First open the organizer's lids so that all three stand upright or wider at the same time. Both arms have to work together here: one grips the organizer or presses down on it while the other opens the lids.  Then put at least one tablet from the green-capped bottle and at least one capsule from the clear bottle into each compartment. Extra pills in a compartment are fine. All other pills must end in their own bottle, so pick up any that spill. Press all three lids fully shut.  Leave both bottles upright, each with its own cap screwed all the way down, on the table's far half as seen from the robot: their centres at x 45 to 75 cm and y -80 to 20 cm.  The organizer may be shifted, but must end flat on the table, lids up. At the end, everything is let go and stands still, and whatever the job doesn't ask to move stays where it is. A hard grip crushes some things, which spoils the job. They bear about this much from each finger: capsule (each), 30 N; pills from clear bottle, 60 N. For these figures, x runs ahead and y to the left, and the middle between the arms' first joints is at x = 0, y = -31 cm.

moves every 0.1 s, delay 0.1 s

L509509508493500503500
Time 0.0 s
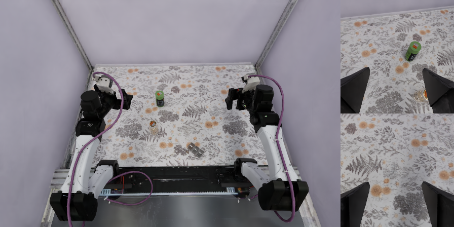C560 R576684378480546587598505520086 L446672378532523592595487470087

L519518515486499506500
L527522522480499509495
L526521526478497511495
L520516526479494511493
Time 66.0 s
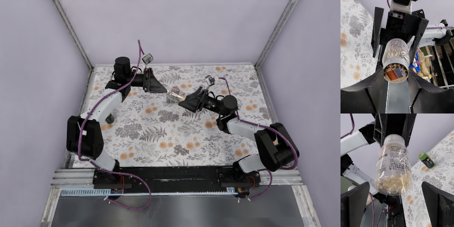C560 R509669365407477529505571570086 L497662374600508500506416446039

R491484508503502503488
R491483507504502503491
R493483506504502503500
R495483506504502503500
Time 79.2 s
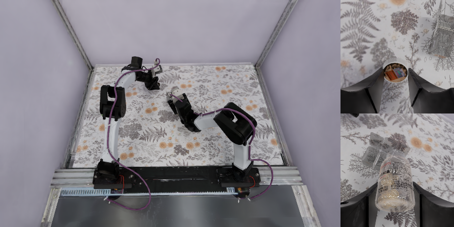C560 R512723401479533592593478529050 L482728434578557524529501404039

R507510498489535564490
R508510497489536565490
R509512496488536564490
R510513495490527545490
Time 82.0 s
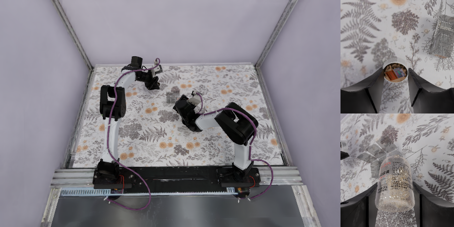C560 R514727400496538592587548484049 L482728434578557524529501404039

R491493504511458433490
R491494503512457430490
R491495503512456429490
R489495503512456429490
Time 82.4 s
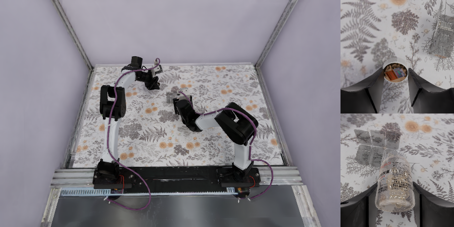C560 R516727400485537592597486521049 L482728434578557524529501404039

R487495503509466449490
R486496502506477469490
R486497503503486485490
R487497503502492494490
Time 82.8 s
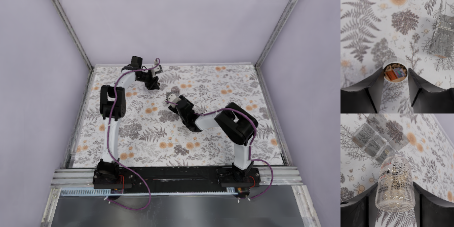C560 R517726400478540589569442543049 L482728434578557524529501404039

R487498502501494498490
R487497503501496501490
R488498502500497502490
R491500502
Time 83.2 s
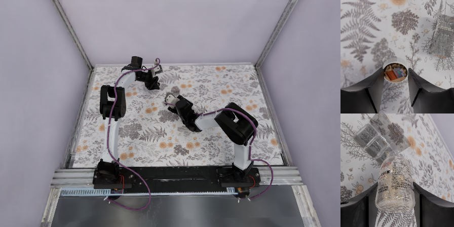C560 R515725401475540588564438546049 L482728434578557524529501404039

R495503501
R499507499
R501507499
R501505499
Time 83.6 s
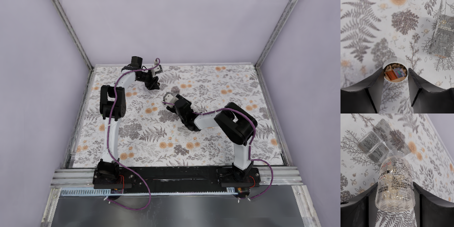C560 R513724401473539588564439547049 L482728434578557524529501404039

hold
hold
hold
hold
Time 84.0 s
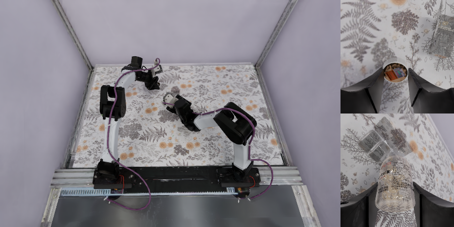C560 R513725401473540588564439547049 L482728434578557524529501404039

R495500500501500500490
R490500500
R487500500
R488498501
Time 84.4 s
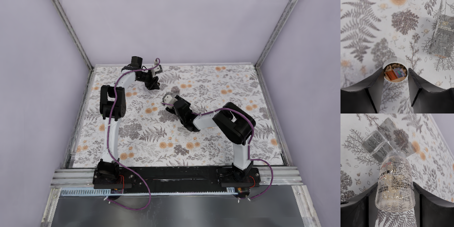C560 R511726400472540587563439548049 L482728434578557524529501404039

R492496502502502500490
R495497503502503500490
R496497503502504499490
R496498502502504499490
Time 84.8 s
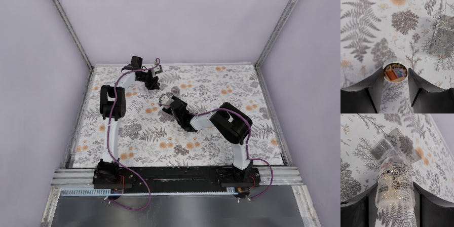C560 R507726400471539587563439549049 L482728434578557524529501404039

R499497502498514519490
R503497503495525540490
R506497504492534557490
R507495505491540566490
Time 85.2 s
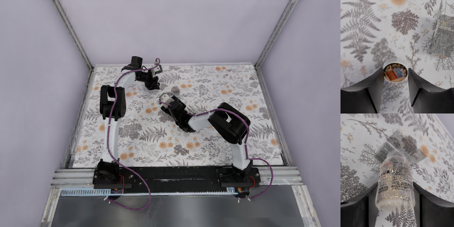C560 R505727399473538589577454543050 L482728434578557524529501404039

R507495505491542571490
R508495505491543573490
R509495505491544574490
R512496505490545574490
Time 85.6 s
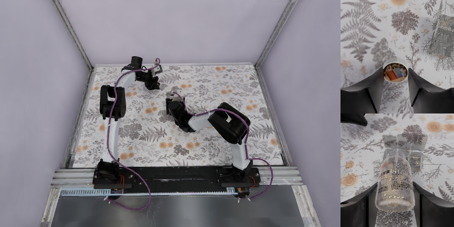C560 R503727399483535592598516512049 L482728434578557524529501404039

R514497504492534553490
R514496504496523533490
R513494505499514516490
R513493504500509507490
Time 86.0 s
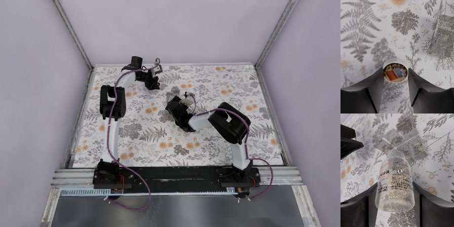C560 R502727399491538592577561482049 L482728434578557524529501404039

R513494504501507503490
R513494504501506500490
R512493504501505499490
R509494502501503499490
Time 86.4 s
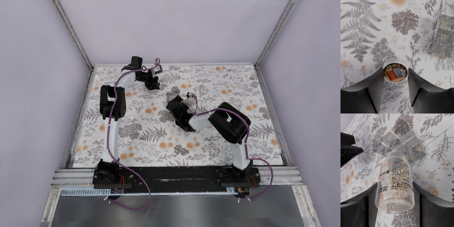C560 R504728400494538592573565478049 L482728434578557524529501404039

R504494500
R501495500
hold
R500502498
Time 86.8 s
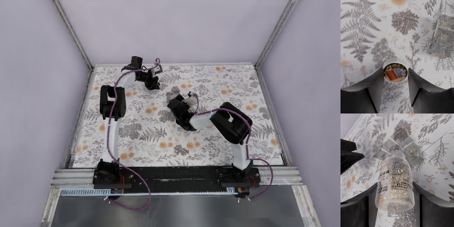C560 R505725401496537593572565477049 L482728434578557524529501404039

R500503498
R500503498
R500503498
R500503498
R500503498
R500502499
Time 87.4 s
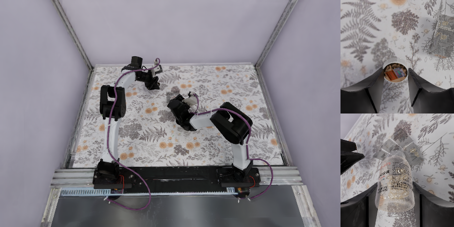C560 R506725400497537593572565477049 L482728434578557524529501404039

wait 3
R493500499
R488500499
R485500499
R485500500
R484499502501500500490
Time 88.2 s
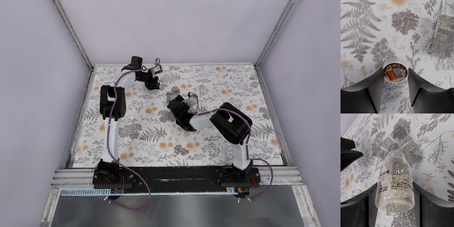C560 R505726400496538593573564477049 L482728434578557524529501404039

R485500503
R485503504
R485505503
R485507503
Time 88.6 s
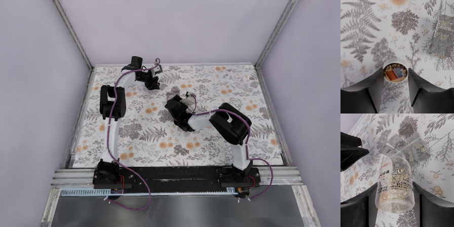C560 R502724399495536593573565479049 L482728434578557524529501404039

R489506503503491480490
R491505503507481460490
R492504503510471443490
R491503503511466434490
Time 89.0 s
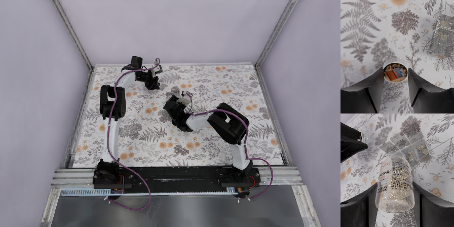C560 R501725399494535594586550487049 L482728434578557524529501404039

R489504502511462429490
R488505502511460427490
R487504502511459426490
R486503503511458426490
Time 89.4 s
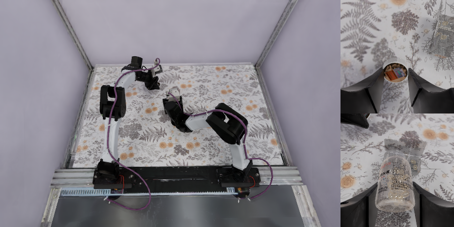C560 R502725399484533593597487521049 L482728434578557524529501404039

R485502503508468447490
R485502504505479467490
R485503503502488483490
R486504503501492492490
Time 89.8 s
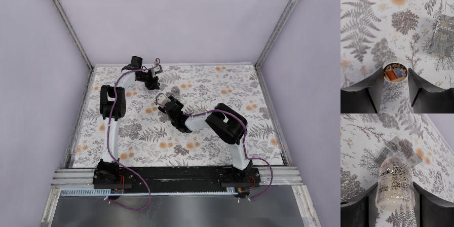C560 R503724400477536590570441541049 L482728434578557524529501404039

R486505502500494497490
R486506502499496499490
R488505501499497500490
R491502501
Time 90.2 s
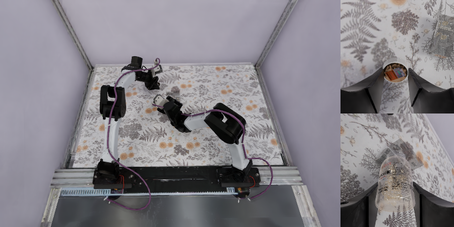C560 R501725400475537589564437544049 L482728434578557524529501404039

R496500500
hold
hold
hold
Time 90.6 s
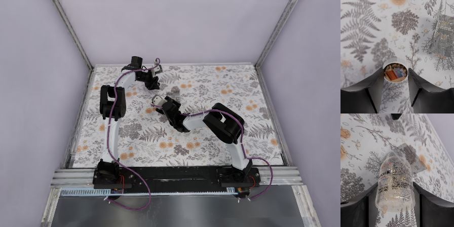C560 R499726400473537589563437545049 L482728434578557524529501404039

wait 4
R501499501499501501490
R501499502498501501490
R502498502495512521490
R503498502492523541490
R503499501491532558490
R505497502490538566490
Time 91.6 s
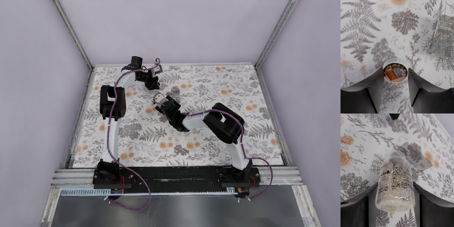C560 R498727400474538589578453542049 L482728434578557524529501404039

R507495503490541571490
R508494504490543573490
R510494504490544574490
R510494503490545574490
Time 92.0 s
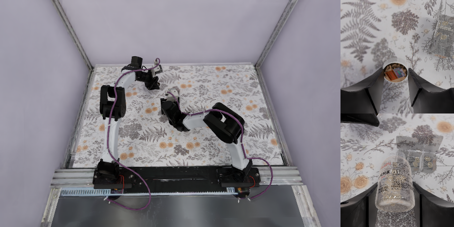C560 R496728399484536592598516511049 L482728434578557524529501404039

R510493503493534554490
R511491503497523534490
R510490503499514517490
R510491502500508508490
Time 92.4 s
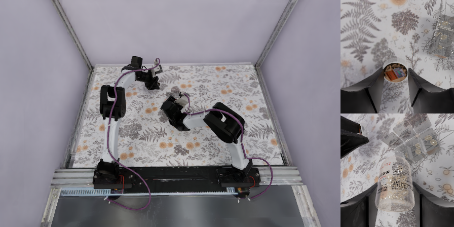C560 R496728399492539592577560481049 L482728434578557524529501404039

R510491502501506503490
R509491502501504501490
R509491502501504500490
R508492501501503499490
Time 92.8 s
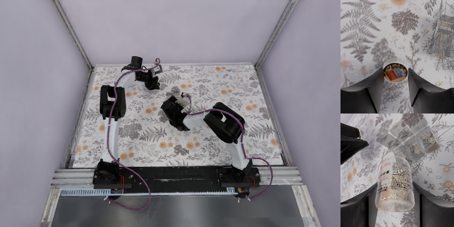C560 R497728400494539592573564477049 L482728434578557524529501404039

R505493501
R502496500
hold
R500502499
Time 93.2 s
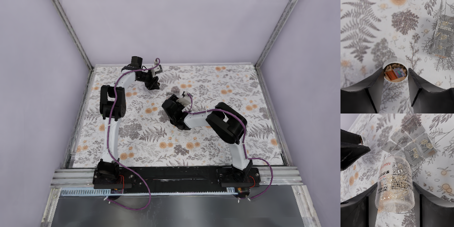C560 R498725400497538592573564476049 L482728434578557524529501404039

R500502499
R500502499
R500502499
R500502499
R500502499
R500502499
R500502499
R500502499
R499496497506498497490 L500490496496500498490
R498490495512496495490 L501480492493500495490
R499487495517496494490 L502472486490499493490
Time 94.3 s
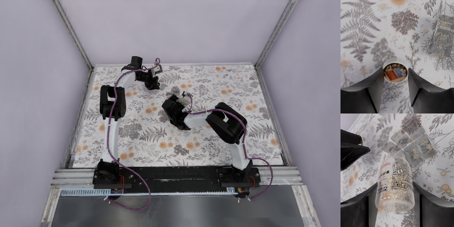C560 R499725400497537593574564477049 L482727434578558524529500404039

R497483495520496494490 L503469480487500491490
R495486497522496494490 L502469475485499490490
R496494498523496494490 L502465474485499489490
R502494505517492491490 L501464473485499488490
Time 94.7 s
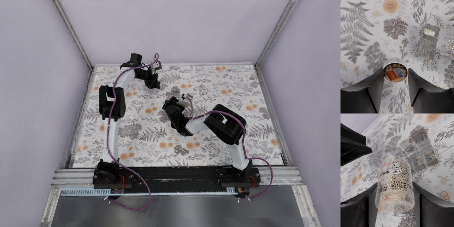C560 R499721399494520598578562492049 L484721430581555519529490405039

R507489511512488489490 L500465473485499488490
R509472515510484489490 L500469471484499488490
R509461516510480489490 L500473469483499489490
R507454509510478489490 L501476467482500489490
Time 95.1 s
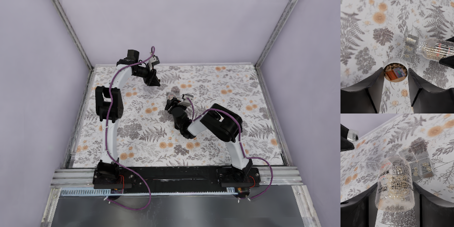C560 R504720402489511599586552503049 L485710425586549516529479407039

R502452501511475488490 L501477467481500489490
R500456494511474487490 L501478468481500489490
R501463490511474486490 L501478467481499489490
R503467486511475485490 L501477467481499489490
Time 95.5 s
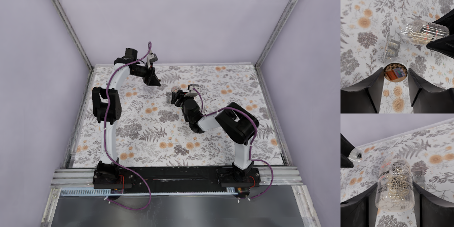C560 R509705405475503597588542522049 L486702418589544511527466410039

R503469483511476484490 L501476468482499488490
R502470479512477484490 L501474470483499488490
R501471477512477484490 L501476470483500488490
R501474475513478484490 L502476472484500488490
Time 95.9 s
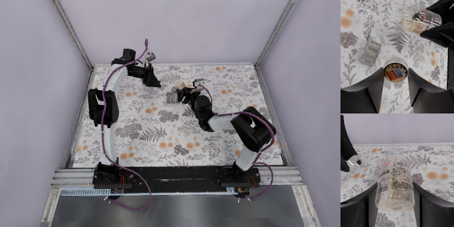C560 R515693402459496591588527540049 L487694409593537507525452416039

R501476474513478484490 L503476473484500488490
R501479472514479484490 L503476473484500488490
R500480471515479484490 L504475474485500488490
R498482469515480484490 L504474474486500488490
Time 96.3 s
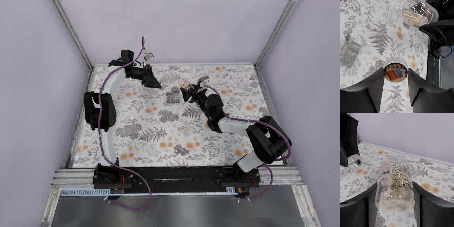C560 R519683396446490583583509555049 L488687401595530503522439424039

R497483469515480485490 L505475474486500488490
R495486468516481485490 L506475474486501488490
R495488469516482485490 L507475475486501488490
R493492469517483485490 L507476475486501489490
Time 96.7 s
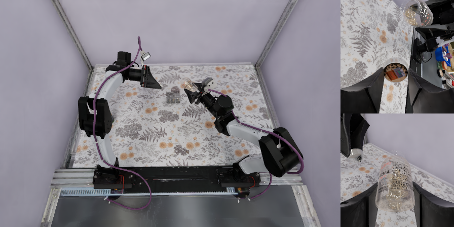C560 R521674389434483573575489565049 L489680394598521503518428433039

R492493469517483486490 L506476476486501489490
R490495470517484487490 L508475475488502490490
R489496470518484487490 L509475475490502491490
R486497471518485487490 L509477476493502493490
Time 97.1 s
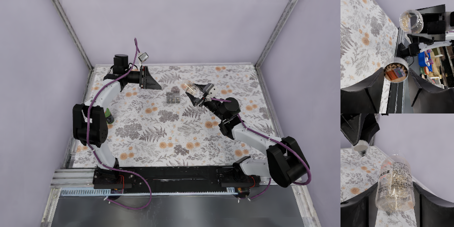C560 R521668381424479562565469569049 L490672386599513503512419442039

R484499471519485488490 L509480478496502496490
R486501478514488491490 L506488486498502498490
R485503479514489492490 L506494488
R484502479514489493490 L505500491497501500490
